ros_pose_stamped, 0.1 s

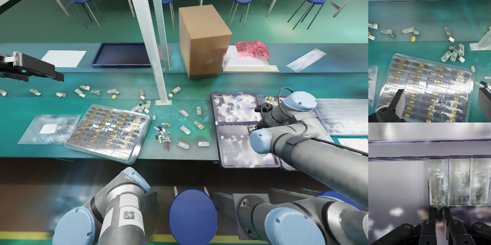R 363 -380 15, 0 0 -100, 3 -100 0, 12. L 374 374 408, 48 2 -88, 1 -100 -2, 88. Camera 125 0 640, 45 1 -89, 1 -100 0
right_pose: {position: {x: 0.3632, y: -0.3800, z: 0.0153}, orientation: {x: -1.000, y: -0.013, z: 0.002, w: 0.001}}
right_gripper: {position: 0.0115}
left_pose: {position: {x: 0.3737, y: 0.3741, z: 0.4082}, orientation: {x: -0.969, y: -0.004, z: -0.246, w: 0.010}}
left_gripper: {position: 0.0876}

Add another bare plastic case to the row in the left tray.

right_pose: {position: {x: 0.3635, y: -0.3800, z: 0.0188}, orientation: {x: -1.000, y: -0.014, z: 0.002, w: 0.001}}
right_gripper: {position: 0.0117}
